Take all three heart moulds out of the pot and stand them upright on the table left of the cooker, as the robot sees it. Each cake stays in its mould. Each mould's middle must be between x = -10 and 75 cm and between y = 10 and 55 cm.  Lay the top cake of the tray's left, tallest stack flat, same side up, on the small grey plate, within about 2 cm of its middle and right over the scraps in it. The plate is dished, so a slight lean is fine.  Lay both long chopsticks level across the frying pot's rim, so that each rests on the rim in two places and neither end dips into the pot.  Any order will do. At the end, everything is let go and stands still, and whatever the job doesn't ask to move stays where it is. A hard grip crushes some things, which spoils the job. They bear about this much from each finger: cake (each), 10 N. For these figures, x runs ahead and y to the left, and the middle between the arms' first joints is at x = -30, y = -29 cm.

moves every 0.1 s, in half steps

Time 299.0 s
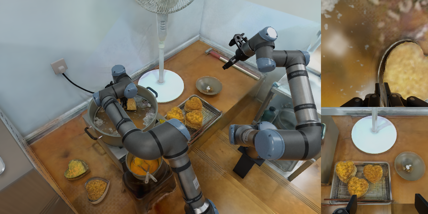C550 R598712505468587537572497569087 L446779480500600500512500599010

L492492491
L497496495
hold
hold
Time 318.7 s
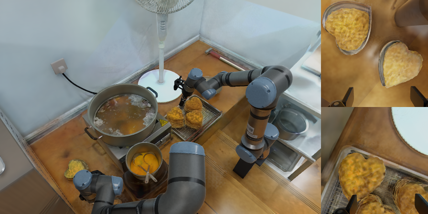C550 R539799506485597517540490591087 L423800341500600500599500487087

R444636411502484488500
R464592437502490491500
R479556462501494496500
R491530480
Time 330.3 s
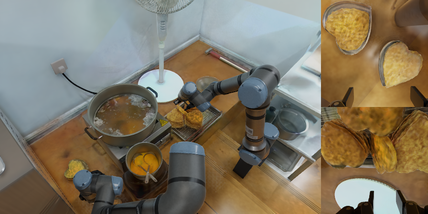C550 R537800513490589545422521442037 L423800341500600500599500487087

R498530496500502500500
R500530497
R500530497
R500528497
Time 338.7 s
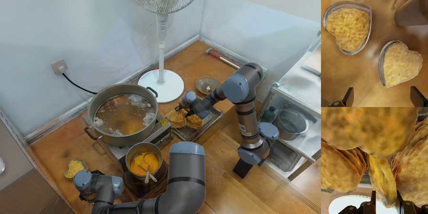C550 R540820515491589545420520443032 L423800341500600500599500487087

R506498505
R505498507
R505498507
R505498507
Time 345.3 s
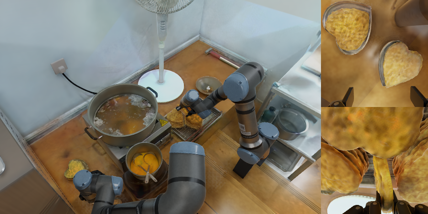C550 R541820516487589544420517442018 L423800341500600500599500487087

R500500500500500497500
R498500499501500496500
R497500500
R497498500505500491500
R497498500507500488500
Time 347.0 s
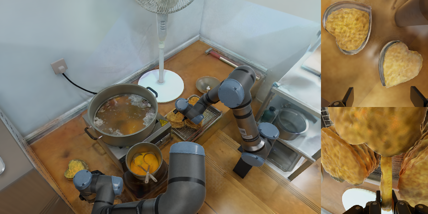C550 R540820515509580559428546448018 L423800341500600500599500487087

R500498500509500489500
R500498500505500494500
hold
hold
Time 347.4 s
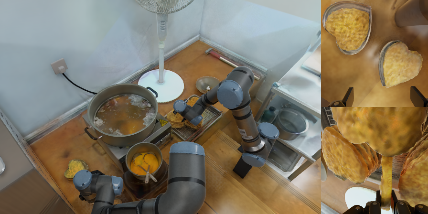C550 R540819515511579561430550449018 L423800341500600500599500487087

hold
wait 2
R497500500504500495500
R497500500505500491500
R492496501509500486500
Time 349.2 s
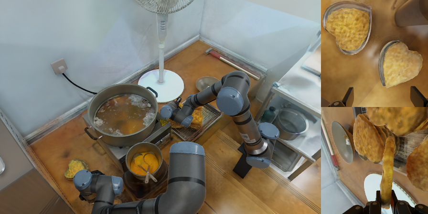C550 R533806514529561573446574460018 L423800341500600500599500487087

R508434506505506494500
R515444513504508495500
R523454516504510495500
R529464521504512495500
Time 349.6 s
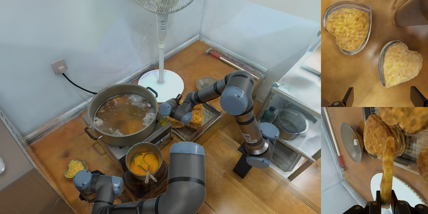C550 R535800515533559573446576463018 L423800341500600500599500487087

R534470525504514495500
R529478521503512497500
R529480521503514497500
R530480523503514497500
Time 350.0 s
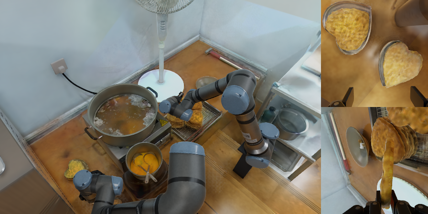C550 R539797518538558572446577467018 L423800341500600500599500487087

R534480525503514497500
R535478527503516497500
R529482521501512498500
R530484523503512497500
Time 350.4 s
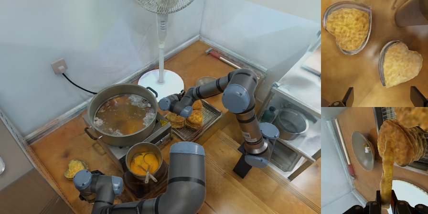C550 R542795521543557570445578471018 L423800341500600500599500487087

R532488524503514497500
R535490527504514495500
R532490527504514495500
R534492528504514495500
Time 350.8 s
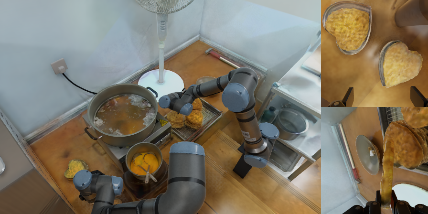C550 R546794524548555568445580475018 L423800341500600500599500487087

R537492528502516494500
R538494529502516494500
R537496528501516496500
R537494528502516494500
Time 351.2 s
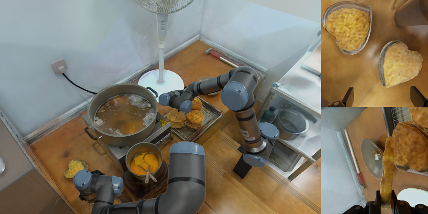C550 R551793527553553566445581479018 L423800341500600500599500487087

R538494529502516494500
R538494529502516494500
R537496528502514494500
R537496528502514494500
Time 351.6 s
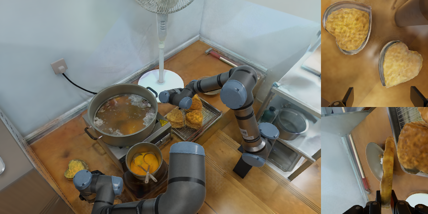C550 R555793530559551563446583483018 L423800341500600500599500487087

R537498531501514493500
R537498531501516493500
R538500532501516493500
R534500528501514493500
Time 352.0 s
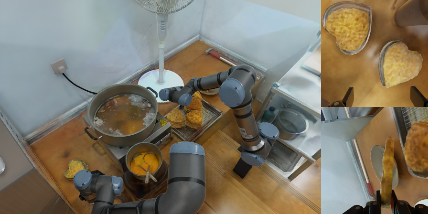C550 R559792534564549559448584487018 L423800341500600500599500487087

R534500528501514493500
R532500527501514493500
R531500526501514493500
R529500524502512494500
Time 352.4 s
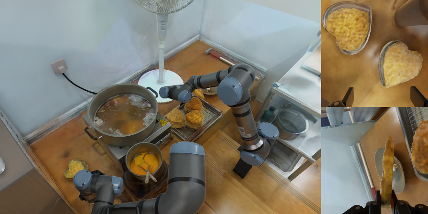C550 R563792537569547555449586490018 L423800341500600500599500487087

R528500523502512494500
R526500522502510494500
R522500518501508496500
R520500517501508496500
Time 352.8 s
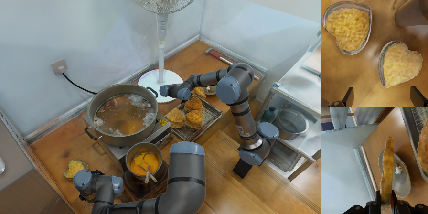C550 R566792540572545553451587493018 L423800341500600500599500487087

R518500515500508497500
R517500514500508497500
R515500513500506497500
R514500512500506497500
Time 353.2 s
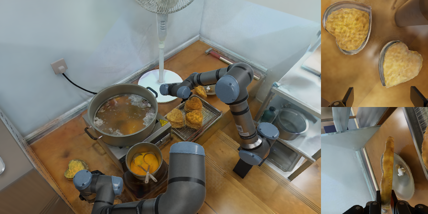C550 R568792541574544551452588495018 L423800341500600500599500487087

R514500512
R512500510500504497500
R511500509
R511500509500504497500
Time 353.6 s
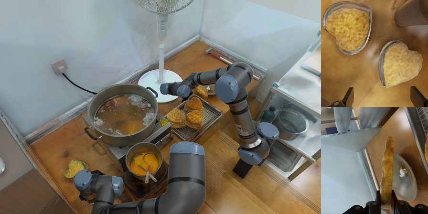C550 R569792542575543550453588495018 L423800341500600500599500487087

R509500508
R509500508
R509500505501504498500
R509500505
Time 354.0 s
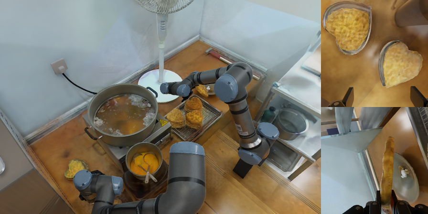C550 R570792543577542549454588496018 L423800341500600500599500487087

R509500505
R508500506500504497500
R508500506
R508500506
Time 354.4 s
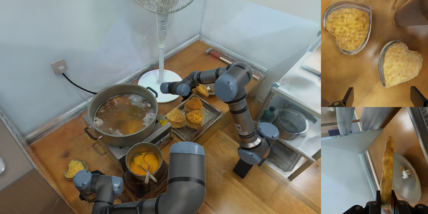C550 R571792544577541548454589497018 L423800341500600500599500487087

R508500506
R508500506500504500500
R506500505
R505500504
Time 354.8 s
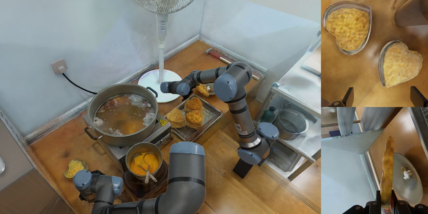C550 R572792545578541547455589497018 L423800341500600500599500487087

hold
hold
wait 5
R504504514500502497500
R516516550500512497500
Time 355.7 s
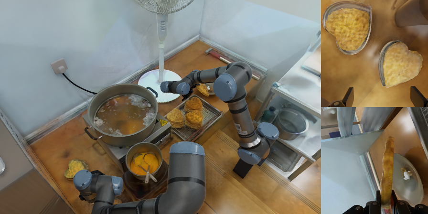C550 R572793545579541546454589498018 L423800341500600500599500487087

R539536600499524494500
R568556653498538490500
R601578691497550487500
R634594708497556485500
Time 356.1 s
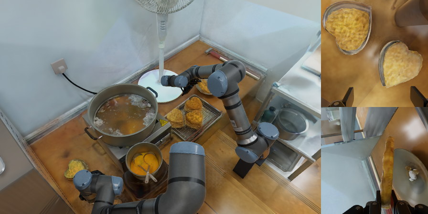C550 R579798561586539534458591503018 L423800341500600500599500487087

R614576663499546489500
R626580649499544489500
R624574626499540489500
R609562601499532492500
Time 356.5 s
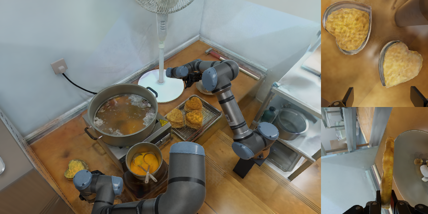C550 R594808581592534516464593511018 L423800341500600500599500487087

R580544569498522493500
R549528541498514496500
R526514522498508499500
R512508510
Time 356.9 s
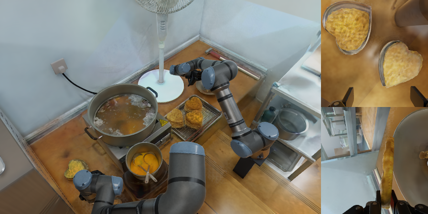C550 R601812587594533509466593513018 L423800341500600500599500487087

R506504505
hold
hold
hold
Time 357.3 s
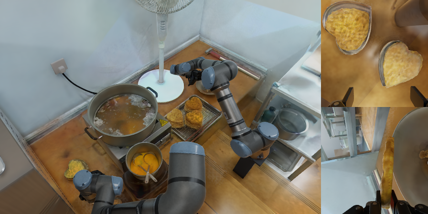C550 R602813588594533508466593513018 L423800341500600500599500487087

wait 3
R501508498502498504500
R503518497504498508500
R504526498505500512500
R507530498507500514500
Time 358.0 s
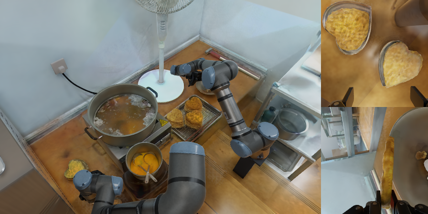C550 R602815587593534509465593513018 L423800341500600500599500487087

R507532498507500516500
R507534498507500516500
R507536498509500518500
R508536499509500518500
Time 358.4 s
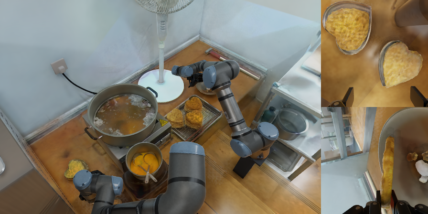C550 R603820587591541510458589516018 L423800341500600500599500487087

R506526499507500514500
R504516501505500509500
R497516503507500519537
R493520505511500530537
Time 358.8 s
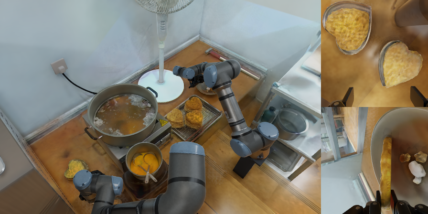C550 R604823587588546511453586518018 L423800341500600500599500487087

R489526507517500543537
R487530510519500549537
R484532510522500552525
R481532513522500552510
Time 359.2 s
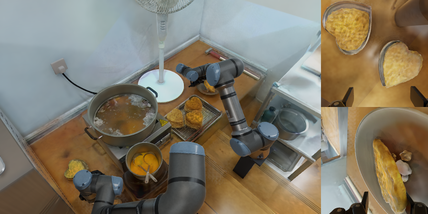C550 R602827588578561515437574524055 L423800341500600500599500487087

R477528512518500547500
R473524514517500543500
R470520514515500536500
R469514516513500531500
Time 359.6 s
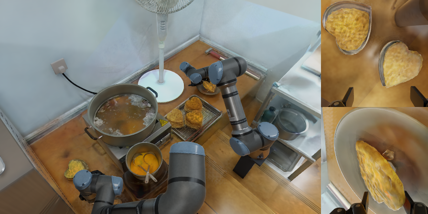C550 R600831589567572519426561529055 L423800341500600500599500487087

R466504516511500525500
R466494516509500520500
R460472516507500514500
R456454518504500508500
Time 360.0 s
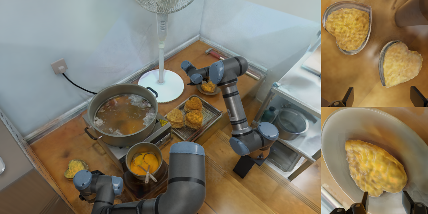C550 R595831591559578522420552531055 L423800341500600500599500487087

R460416516503500505525
R469386513502498501525
R480356509502498501525
R488334505502500501525
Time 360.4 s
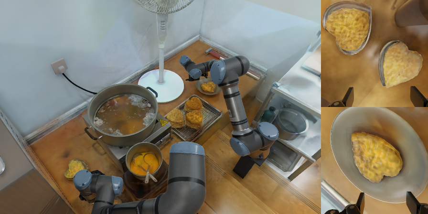C550 R592819593558578523419550531073 L423800341500600500599500487087

R493366502500500500513
R496404502
R497442500
R497468500
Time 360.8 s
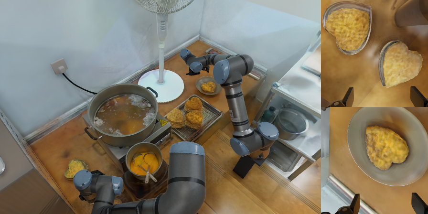C550 R591807593558578522420550531080 L423800341500600500599500487087

R497482500
R497488500
R499492502
hold
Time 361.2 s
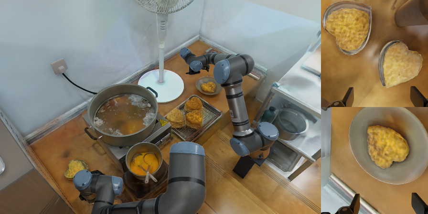C550 R591805593558578523420550531080 L423800341500600500599500487087

hold
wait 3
R495504491500500503500
R478506461504504508500
R454508418506508518500
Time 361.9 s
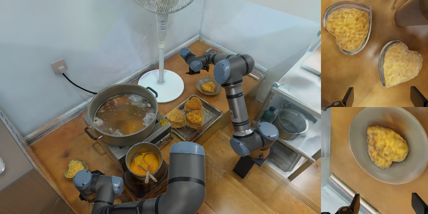C550 R590805591557579523419549532080 L423800341500600500599500487087

R428512362507514529500
R405516304509518539500
R393520247509524549500
R415516289506520539500
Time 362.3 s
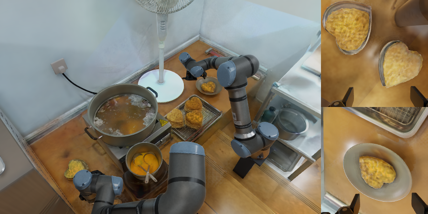C550 R581806575548585523416538538080 L423800341500600500599500487087

R415520252504524545500
R422524216499530548500
R440522265498524540500
R446526224495530543500
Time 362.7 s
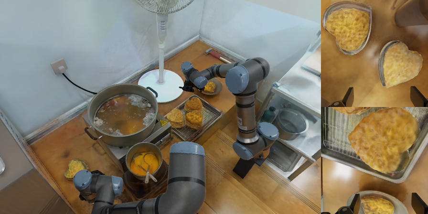C550 R571808544534592520415521548080 L423800341500600500599500487087

R466520294494522532500
R470526251492526535500
R483530218488530539500
R489526267489524532500
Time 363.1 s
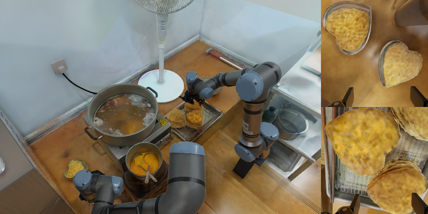C550 R566811511519597514419508558080 L423800341500600500599500487087

R501530243486528533500
R512532242483528533500
R513526297485522524500
R520526301484522523500
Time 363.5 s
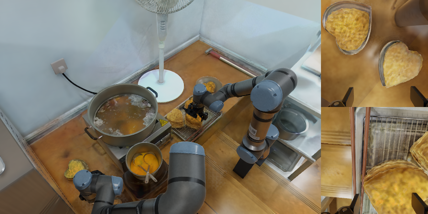C550 R566815482507600506425501566080 L423800341500600500599500487087

R522524326485518518500
R521520359487514515500
R518514400491510511500
R511510439495506506500
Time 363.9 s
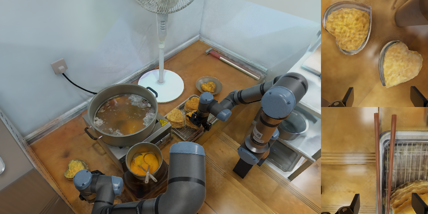C550 R569817465501600501429500570080 L423800341500600500599500487087

R507506467
R503504484
R502502491
R501502496
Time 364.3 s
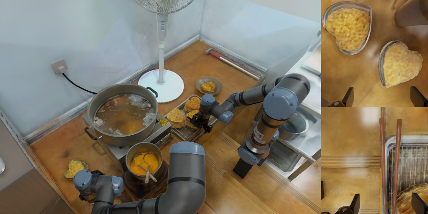C550 R569817462500600500430500571080 L423800341500600500599500487087

hold
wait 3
R497512500
R496524502
R493534502
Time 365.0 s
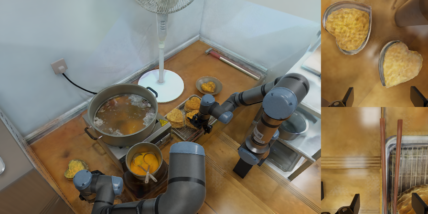C550 R569819462500600500430500571080 L423800341500600500599500487087

R493538502
R492542504
R492544504
R492548504
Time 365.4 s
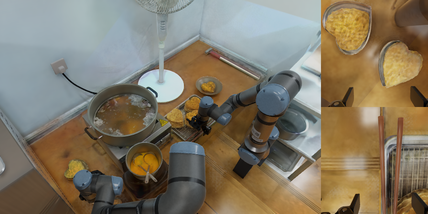C550 R568823462500600500430500571080 L423800341500600500599500487087

R493544502
R494546501
R494546501
R497538500
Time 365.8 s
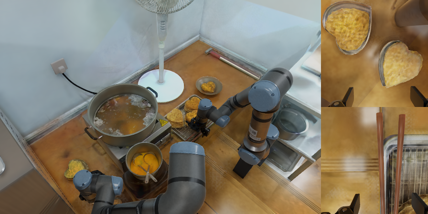C550 R567829462500600500430500571080 L423800341500600500599500487087

R497540500
R500540500
R500534500
R500524500
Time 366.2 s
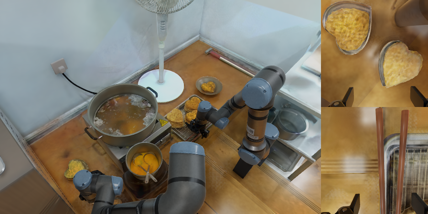C550 R567833462500600500430500571080 L423800341500600500599500487087

R500516500
R500508500500500500460
R500504500500500500460
R500502500500500500460
